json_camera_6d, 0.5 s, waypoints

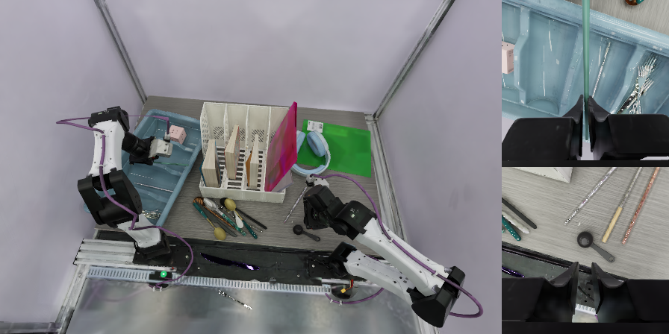R 196 179 884, -19 3 98, 98 -9 19, 20. L -355 -18 932, 39 38 84, 0 91 -41, 4. Camera 978, 2 -51 -86
{"right": {"position": [0.196, 0.179, 0.884], "rotation": [-0.097, -0.995, 0.012, 0.978, -0.093, 0.189], "gripper": 0.020}, "left": {"position": [-0.355, -0.018, 0.932], "rotation": [0.919, -0.162, -0.360, 0.000, 0.912, -0.410], "gripper": 0.004}}

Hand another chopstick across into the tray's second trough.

{"right": {"position": [0.250, 0.177, 0.936], "rotation": [0.103, -0.989, 0.103, 0.993, 0.108, 0.054], "gripper": 0.020}, "left": {"position": [-0.417, 0.012, 0.995], "rotation": [0.919, -0.310, -0.244, 0.108, 0.793, -0.599], "gripper": 0.000}}
